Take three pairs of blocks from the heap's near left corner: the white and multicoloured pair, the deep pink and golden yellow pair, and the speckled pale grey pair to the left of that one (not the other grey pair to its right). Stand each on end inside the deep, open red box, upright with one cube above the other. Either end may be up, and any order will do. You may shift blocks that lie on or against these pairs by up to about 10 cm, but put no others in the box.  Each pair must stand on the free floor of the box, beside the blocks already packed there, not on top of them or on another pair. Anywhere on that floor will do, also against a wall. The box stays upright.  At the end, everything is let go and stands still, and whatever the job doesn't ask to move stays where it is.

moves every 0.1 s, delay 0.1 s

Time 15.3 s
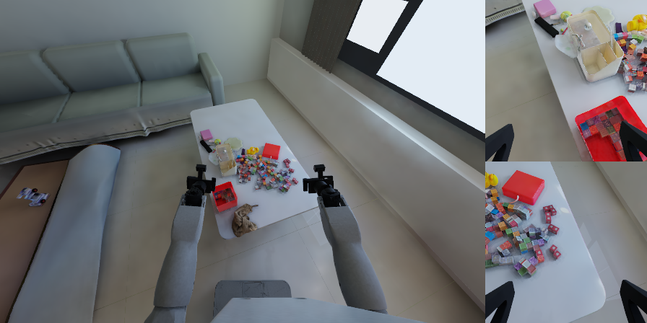C553 R590683360512559580598482499089e577654208 L447683363496560580599512495089e449654211 E500553

B520502500
B520502500
B520502500
B520503500
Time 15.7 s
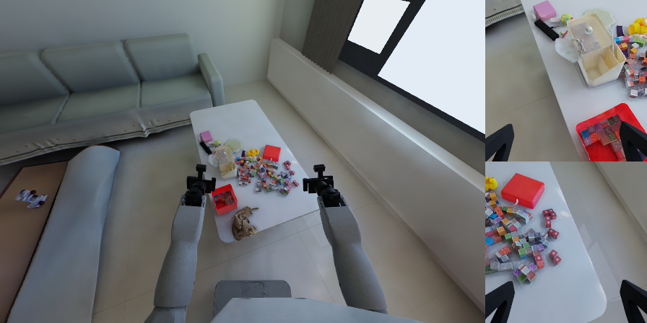C553 R590682361510559580598482501089e580653209 L447683362495560580599512497089e452653210 E500553

B520503500
B520503500
B520502500
B520502500
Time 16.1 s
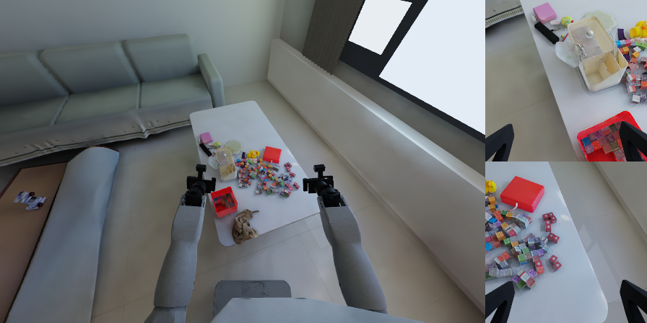C553 R591683361511559580598482500089e580654209 L448683363495560580599512496089e452654211 E500553

B520502500
B520502500
B520502500
B520502500
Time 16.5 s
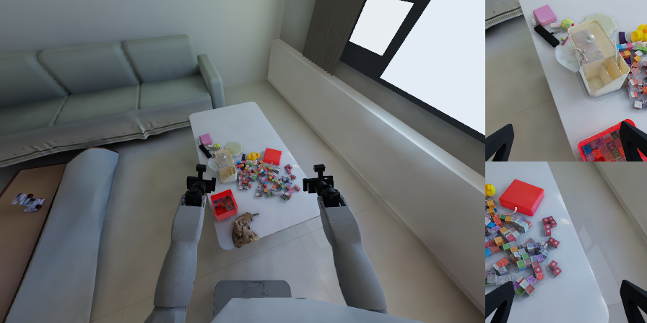C553 R591682361510559580598482501089e581653209 L448683362495560580599512497089e454653210 E500553

B520502500
B520502500
B520502500
B520502500
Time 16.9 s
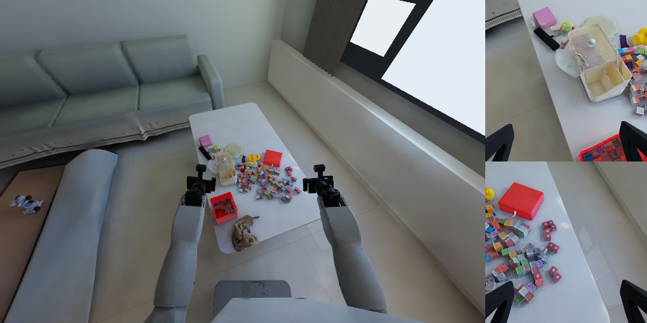C553 R590687365510559580598482501089e580658213 L447688365495560580599512497089e452658213 E500553

B520503500
B520503500
B520503500
B520502500
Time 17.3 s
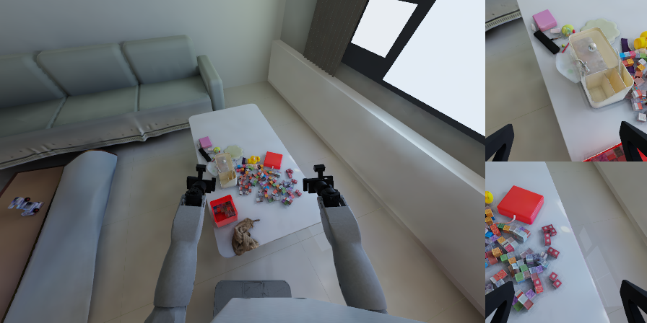C553 R590682356510559580598482501089e580653204 L447683357495560580599512497089e452654204 E500553

B520502500
B520502500
B519502500
B519502500
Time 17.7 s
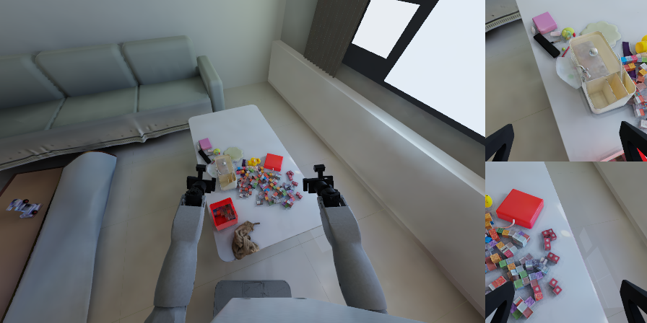C553 R594683362510559580598482501089e585654210 L451684362494560580599512498089e457654210 E500553

B519502500
B520502500
B520502500
B520502500
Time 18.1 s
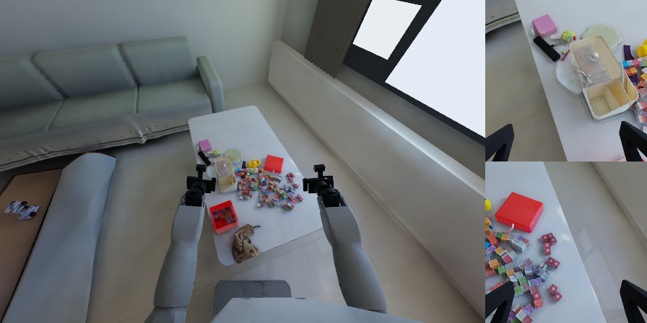C551 R592677365510559580598482501089e583648213 L449677365495560580599512497089e455648213 E500553

B520502500
B520503500
B520503500
B520503500
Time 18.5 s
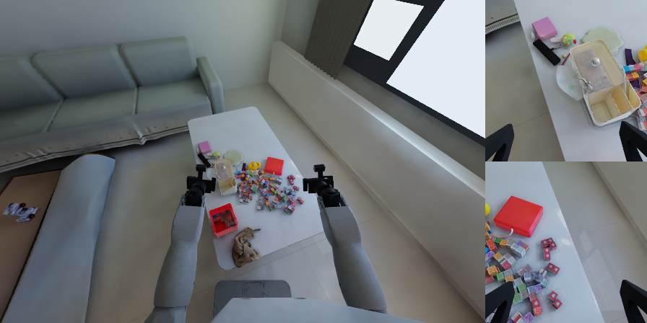C553 R593682362511559580598482500089e583653210 L451683363495560580599512497089e455654211 E500553

B520502500
B520502500
B520502500
B520502500
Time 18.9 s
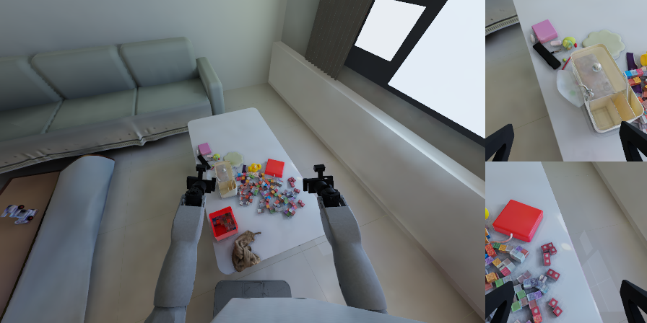C553 R593680363511559580598482500089e582651211 L450681365495560580599512497089e455651212 E500553

B520502500
B520502500
B520502500
B520502500
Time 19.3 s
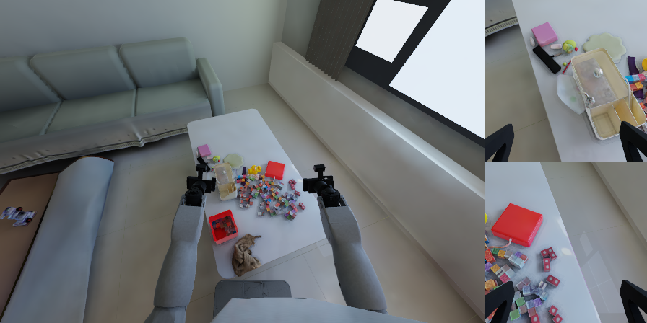C553 R591682363511559580598482500089e580652211 L449682364495560580599512497089e453653212 E500553

B520502500
B520502500
B520502500
B520503500
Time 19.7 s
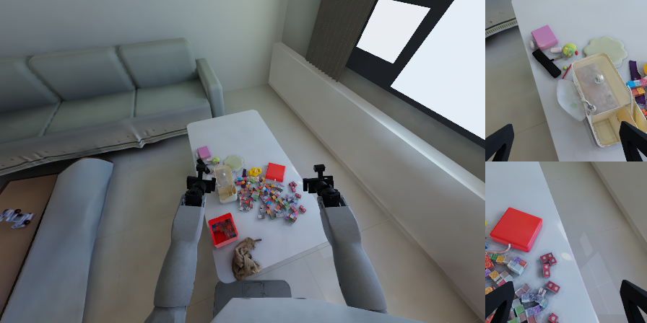C553 R595678361511559580598482499089e583649209 L452678363496560580599512496089e455649211 E500553

B520503500
B520503500
B520502500
B520502500
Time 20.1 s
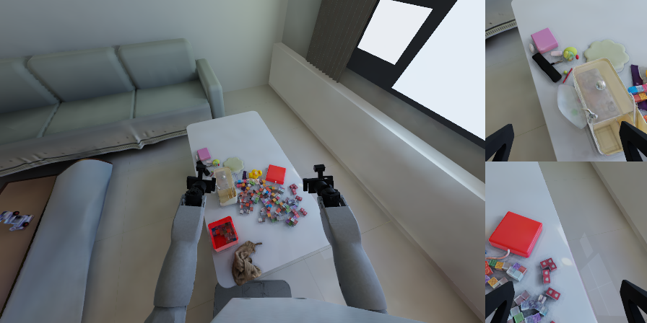C553 R591683361511559580598482500089e580654209 L448683362495560580599512497089e452654210 E500553

B520502500
B520502500
B520502500
B520502500
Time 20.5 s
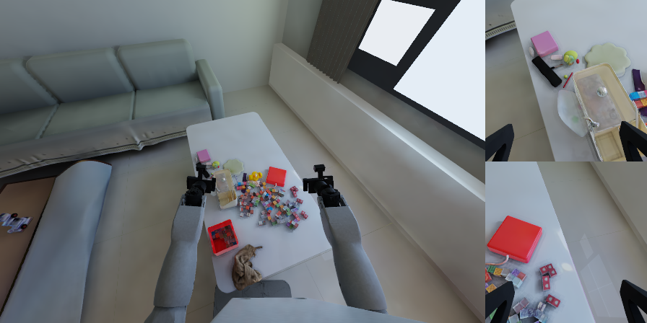C553 R590683362511559580598482500089e579654210 L447684364495560580599512497089e452654212 E500553

B520502500
B520502500
B520502500
B520502500
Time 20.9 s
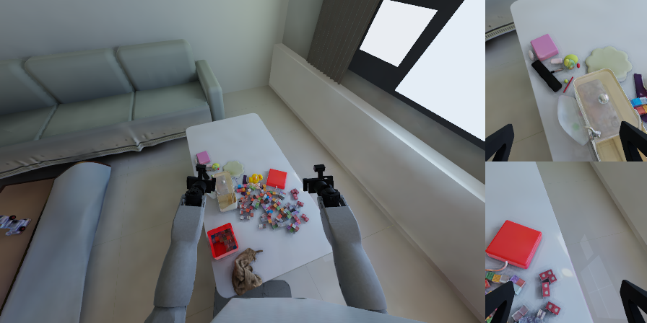C552 R592681363511559580598482500089e581652211 L449682364495560580599512496089e453652212 E500553

B514502500
B509502500
B505502500
hold
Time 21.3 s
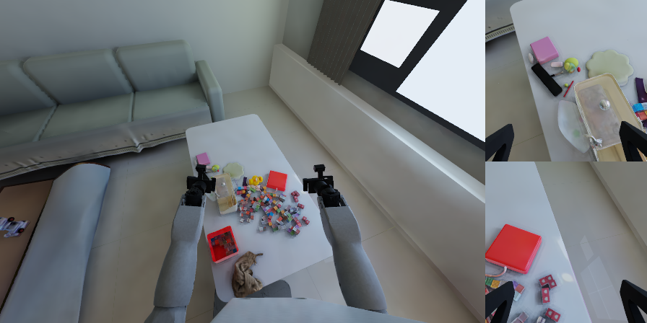C553 R589685359510559580598482501089e580655207 L446685359494560580599512497089e452656207 E500553

hold
hold
hold
R499501496500497500460 L504501497499502501500
R498503493499495500460 L507503494498505501500
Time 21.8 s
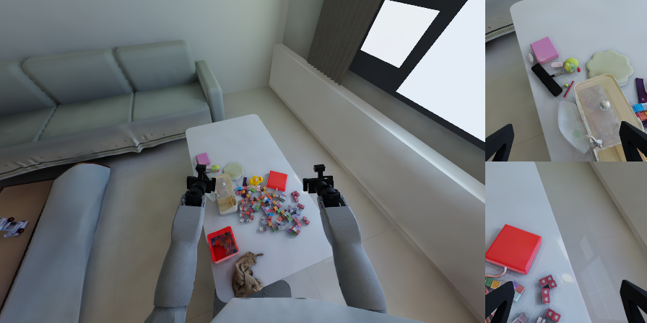C553 R592682362510559580598483501082e582653210 L449683364495560580599513496089e453653211 E500553

R498507485498489500463 L515507487496510502500
R498509479498485500483 L520510481494513503500
R500511475499482500500 L523513477493516505500
R500513473498482500500 L522513476493517505500
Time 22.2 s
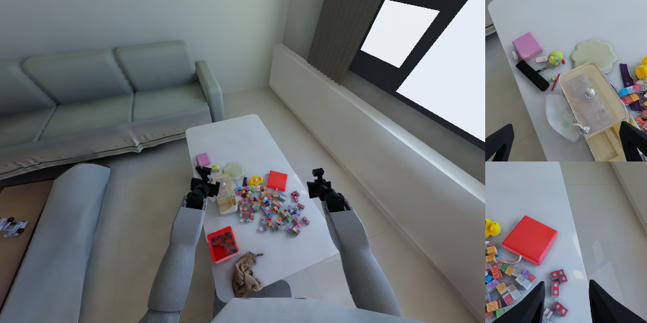C553 R589685357495561579597485518037e591651205 L457685359505565576597514481089e447652209 E500553

R498513472497481499500 L521512476493517505500
R497511473498481499500 L520512476493516505500
R498510474498481500500 L522512477493517505500
R499511474498481500500 L523512477493517505500
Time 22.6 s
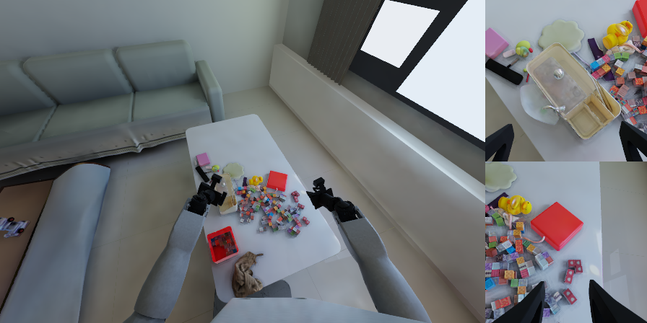C553 R586689345471563573588487546037e609645198 L470692348521574564588515454089e433649208 E500553

R498512474498481500500 L522511478494517505500
R498514474498481500500 L521508482495516505500
R498514474498481500500 L521507482494517505500
R498513474497482500500 L522508482494517505500
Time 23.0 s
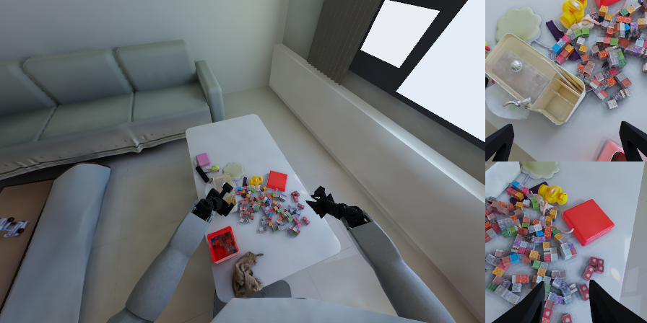C553 R583693337454563562574488566037e620640197 L479697339529580552575514436089e424646209 E500553

R499513474497482500500 L521508482494517504500
R498512475498481500500 L521509483494516504500
R498513475498481500500 L521510482494516505500e489494520
R499512476498481500500 L521509483494516505500
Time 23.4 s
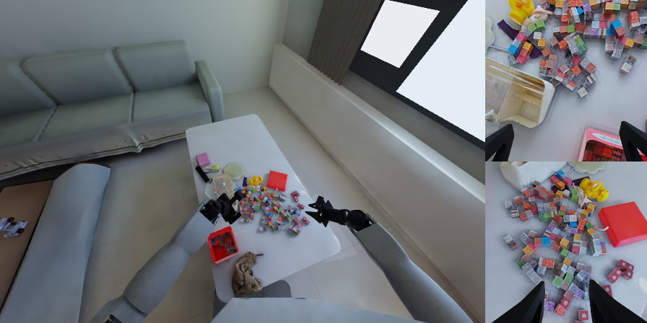C553 R580700324437565543551493586037e630634198 L491702328536587534554510416089e416643217 E500553

R499510478499481500500 L523509483494516504500
R499509480499482500500 L523509484494517504500
R499510479499482500500 L520508486495516504500
R498510479499482500500 L519506488496515504500
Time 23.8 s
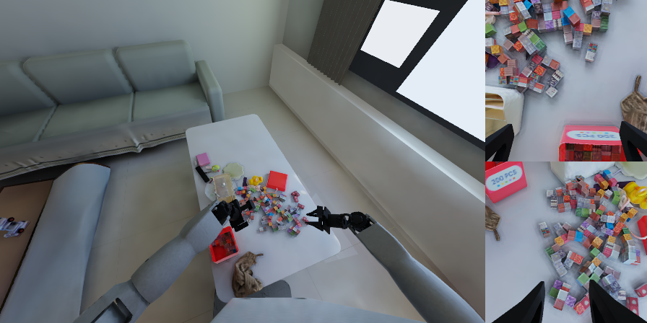C553 R578704314427565523526495596037e635631201 L502707318538591515532502405089e414641225 E500553

R500506488499489500500 L510502496498508502500
R500505490499490500500 L505501500499504501500e506502505
R498506486499487500500 L503501501500503501500e507503501
R498506487499488500500 L506503497499503501500
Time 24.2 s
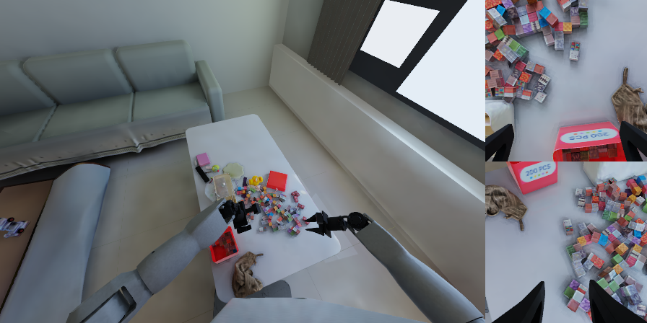C553 R576707307424564507507498600037e636630204 L504707318535593511524503403089e415640230 E500553

R500504491500491500500 L508501494
R500504492500492500500 L504500497
R500504492499493500500
R500504494499494500500
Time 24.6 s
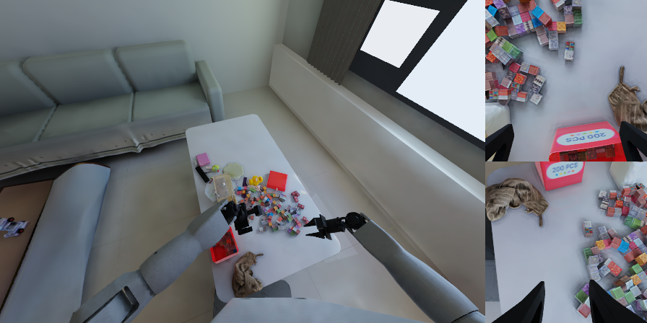C553 R576709303423564499497498600037e637629207 L506709315536593508521500402089e416641230 E500553

R500502495500495500500 Le506504495
R500501498500497500500 Le507504494
R500502497500496500500 L502499501
R500503495500495500500 L503502496
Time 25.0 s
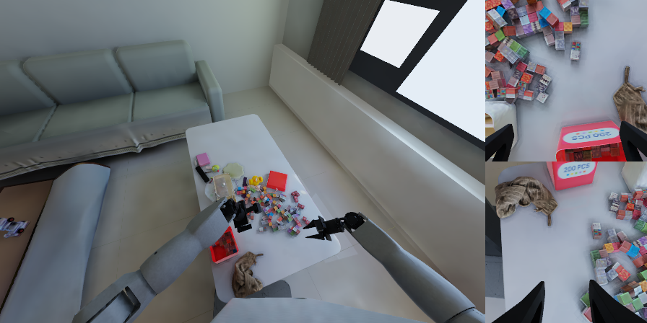C553 R575710301423564494491499600037e637630208 L505707318536593509522501402089e417642230 E500553

R500502496500496500500 L501502497
hold
hold
hold
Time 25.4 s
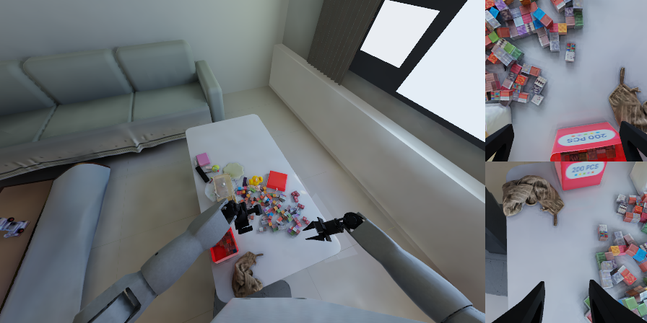C553 R575711299423564490487499599037e637630209 L506708316536593508521500402089e417642229 E500553

hold
hold
hold
hold
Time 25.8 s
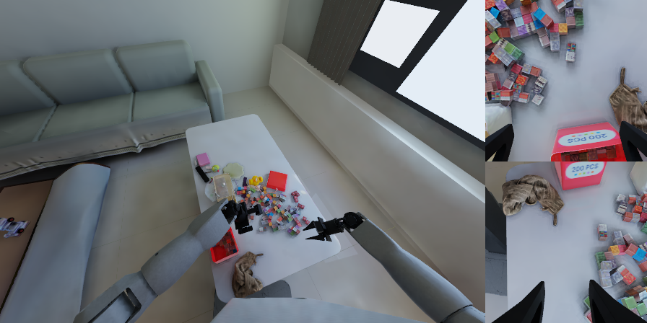C553 R575711300424564490487499599037e637630209 L506708316536593509521501402089e417642229 E500553

hold
L503507501500501501460
L507515501500502501460
L513524503500503502460
L519529502500504503481
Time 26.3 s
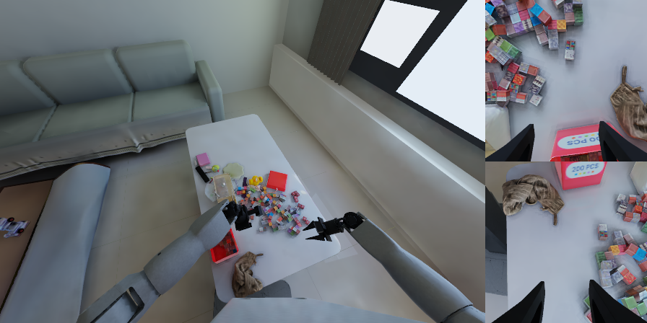C553 R575711300424564490486499599037e637630209 L507714315535594506519500402038e421643230 E500553

L520528505500503503500
L520527507500503502500e529509508
L519529507501503502500e530508508
L521532503500503502500
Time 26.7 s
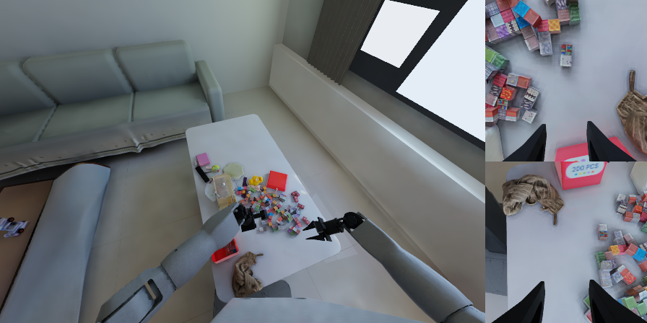C553 R575711300424564490486499599037e637630209 L514727316531595505515500401034e430646233 E500553

L515520504
L514519505500502502500
L515524506501503502500
L513529508501502503500
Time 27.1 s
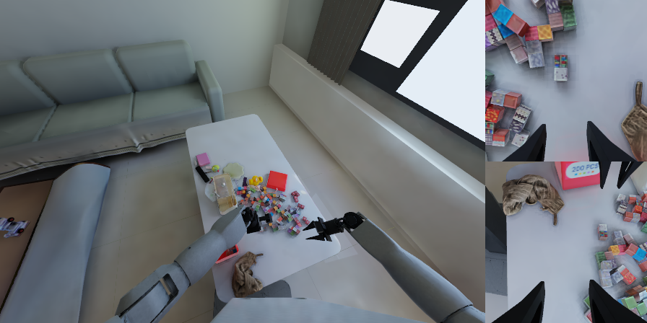C553 R575711300424564490486499599037e637630209 L519736316529596503512499401034e437648236 E500553

L513518503
L511514502
L507514504501501500500
L503516504
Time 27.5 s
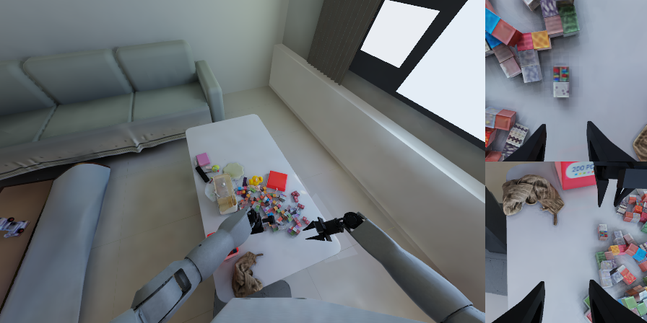C553 R575711300424564490486499599037e637630209 L523744317528596502510500401034e445648238 E500553

L504513503
L506509503
L505506503
L504505504
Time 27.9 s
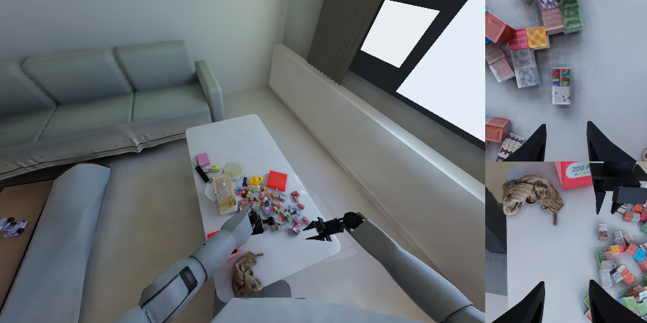C553 R575711300424564490486499599037e637630209 L524750317528596502510499400034e449649239 E500553

L503506503
L503506503
L503506503
L502503503
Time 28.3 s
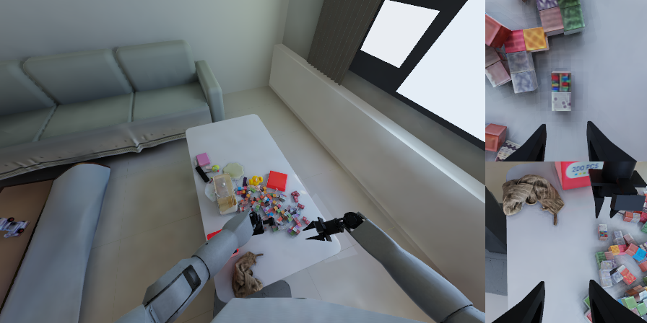C553 R575711300424564490486499599037e637630209 L525752317528596502510499400034e451649240 E500553

L501500503
L501498503
L501498503
L501499503
L500499503
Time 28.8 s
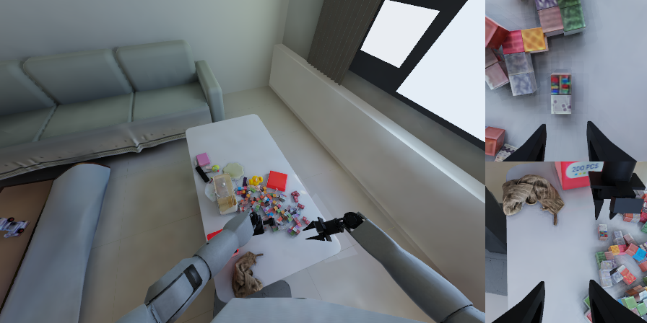C553 R575711300424564490486499599037e637630209 L525753317527596502510500400034e452649240 E500553

L501499502
hold
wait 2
L501505499
L501509500500501501500
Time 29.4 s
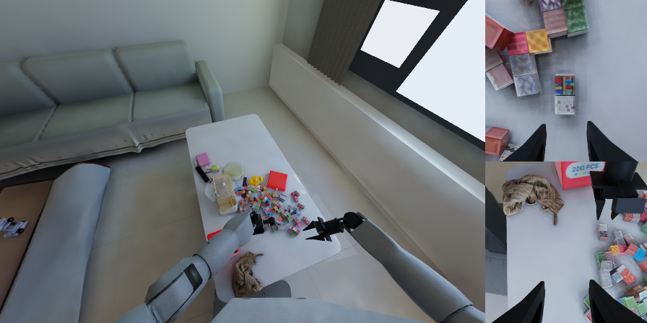C553 R575711300424564490486499599037e637630209 L525753318527596503510501400034e453649241 E500553

L502517500
L505520501
L507518501
L508513501
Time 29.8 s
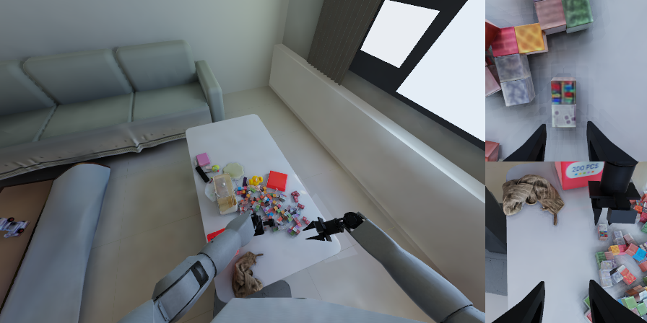C553 R575711300424564490486499599037e637630209 L526761318526596503509500400034e458648243 E500553

L507507501
L505503502
L503501501
hold
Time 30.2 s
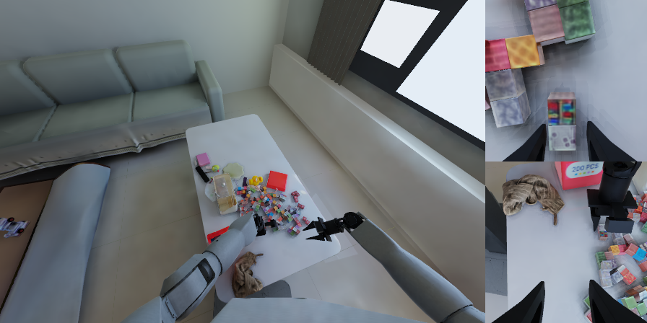C553 R575711300424564490486499599037e637630209 L528763318527596502509500400034e462648244 E500553

L500500501499500500478
L499500500499500500478
L499500501500500500488
L500500499500500500493
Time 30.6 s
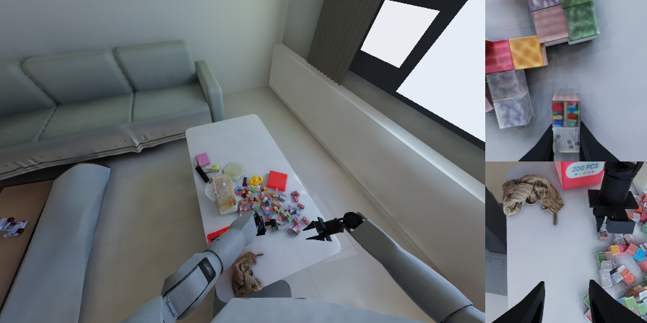C553 R575711300424564490486499599037e637630209 L528763319527596503509500400019e462648245 E500553

L499500499500500500493
L499501499499499500493
L498499499
L497497499
L495487497
L492479497500500499490
L488475493501500495490
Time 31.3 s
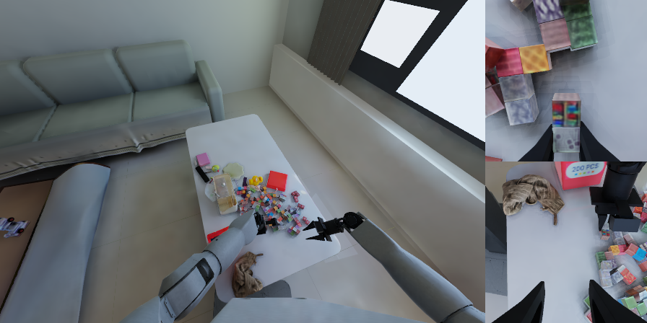C553 R575711300424564490486499599037e637630209 L529758319528596503509500400019e459648243 E500553

L485474490501499492490
R495500501 L483477484501498487490
R491500501500500501500 L481480482501499483490
R477500504500500504500 L481483479501499483490
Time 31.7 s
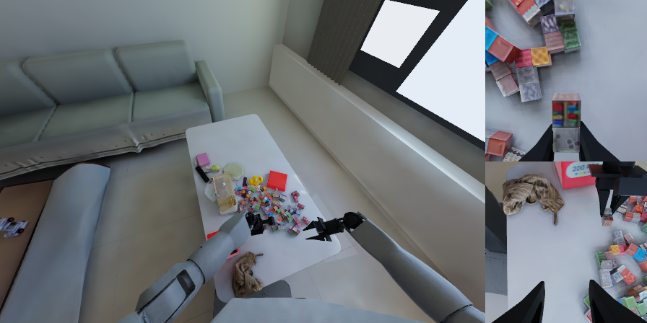C553 R575711300424564490486499599037e636631209 L526745316545589505509501400019e444649234 E500553

R465500506499500507500 L480484480501499484490
R468500504499500506500 L486490486501499490490
R468499505499500506500 L489491488501499491490
R466500506499500506500 L492488489501499489490
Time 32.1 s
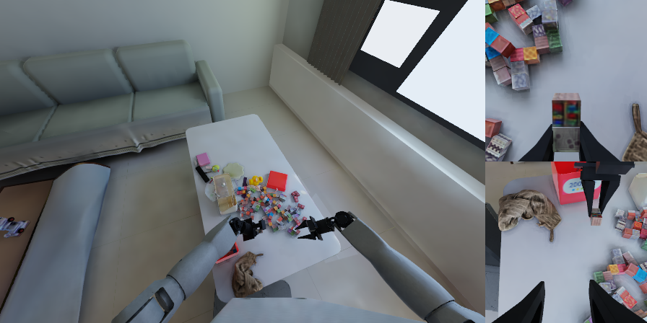C553 R564711301420559489486499599037e631634211 L520741310558581506510500401019e435649225 E500553

R464500508500500507500 L492483491501499487490
R458499508500500508500 L486488488501499488490
R457500506499500508500 L485488486501499488490
R461501506499501507500 L487489486500499489490
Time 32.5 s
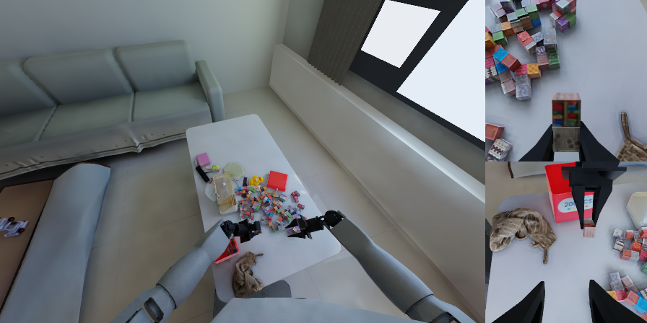C553 R550712303415551488486499599037e623639214 L518734307574567510512501401019e429648218 E500553

R461503505499501505500 L489487486500499488490
R463506503499500504500 L490487488501499488490
R466506501500500504500 L490489489501499490490
R472506501 L491494490500499494490
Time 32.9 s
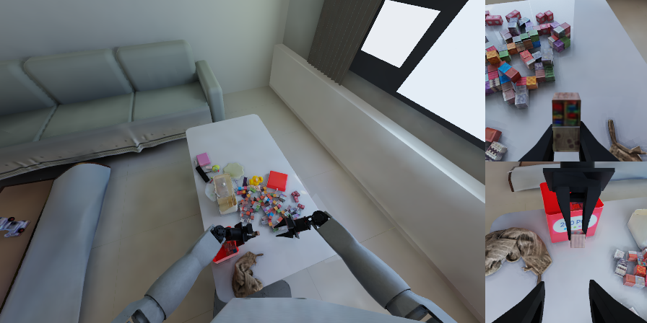C553 R538714304412546487485500599037e616643216 L515728304583555511513501401019e425647213 E500553

R478507499 L495496494500500496504
R482507499 L497496496500500497490
R486505500 L497497499500499498493
R488504500 L496498498500499498493
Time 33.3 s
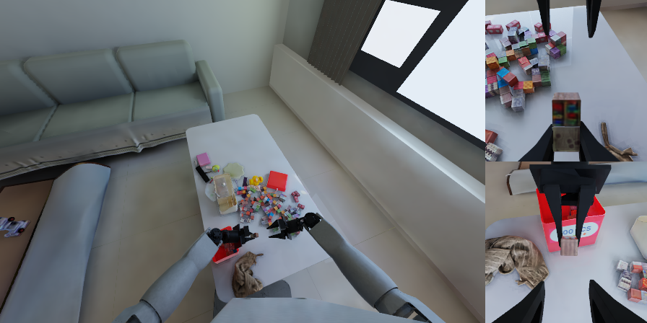C553 R530717303412545487486500599037e610645217 L514726302586550512513500401019e424646211 E500553

R490502500 L497499498500500499493
R491502500 L497500499
R491503500 L497500500
R491503500 L498500500
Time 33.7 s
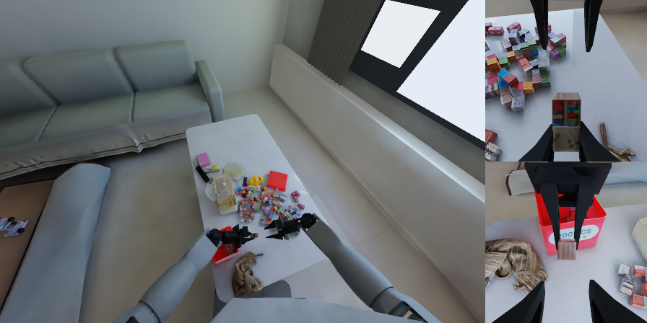C553 R528718303412545488486500599037e608646217 L514726301586549512513500401019e424646210 E500553

R490503499 L498500500
R493501499
R496500500
R498500501
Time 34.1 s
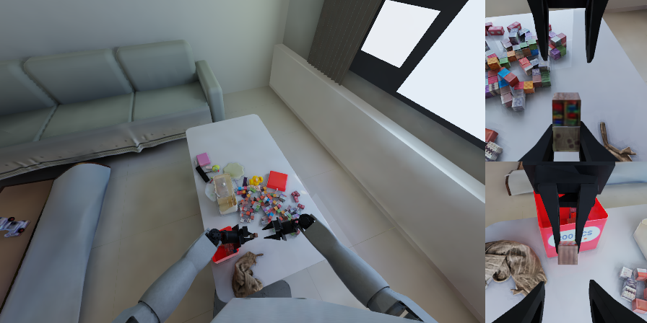C553 R526719303412545487486500599037e607647218 L513726301586549512513500401019e423646210 E500553

R498500501
R498499501
R498499501
R498499501
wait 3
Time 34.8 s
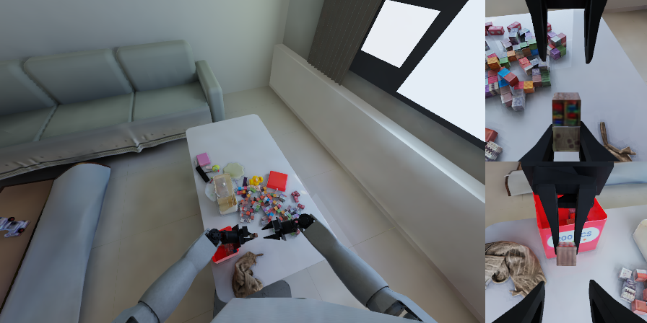C553 R525719303412545488486499599037e606647218 L513726301586549512513500401019e423646210 E500553

hold
R496502499
R492503498
R484506496
R479508495499500501500
R480508495
